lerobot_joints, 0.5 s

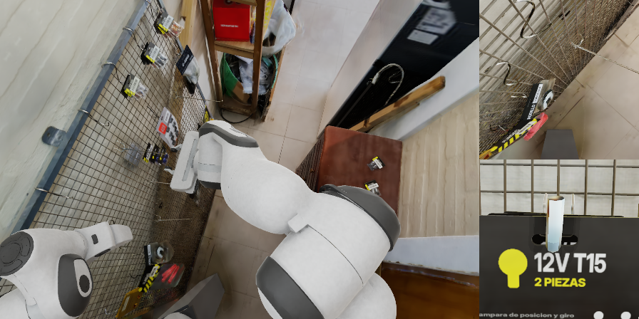R joints -14 5 29 -142 129 133 -111, 514 -22 432, 60 75 -29, 78 -62 1, 55. L joints 1 -39 -1 -159 0 119 45, 321 233 501, -2 0 -100, 1 -100 0, 78. Camera 169 -118 1219, 29 -13 -95, -44 -90 -2
{"right_j1.pos": -14.3, "right_j2.pos": 4.8, "right_j3.pos": 28.7, "right_j4.pos": -142.3, "right_j5.pos": 129.4, "right_j6.pos": 133.2, "right_j7.pos": -110.5, "right_grip.pos": 70, "left_j1.pos": 1.1, "left_j2.pos": -39.5, "left_j3.pos": -0.7, "left_j4.pos": -159.3, "left_j5.pos": -0.1, "left_j6.pos": 118.9, "left_j7.pos": 45.0, "left_grip.pos": 100}

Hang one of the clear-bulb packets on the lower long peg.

{"right_j1.pos": -16.2, "right_j2.pos": -5.3, "right_j3.pos": 24.3, "right_j4.pos": -152.1, "right_j5.pos": 123.2, "right_j6.pos": 126.9, "right_j7.pos": -105.5, "right_grip.pos": 71, "left_j1.pos": 1.1, "left_j2.pos": -39.5, "left_j3.pos": -0.7, "left_j4.pos": -159.3, "left_j5.pos": -0.1, "left_j6.pos": 118.9, "left_j7.pos": 45.0, "left_grip.pos": 100}
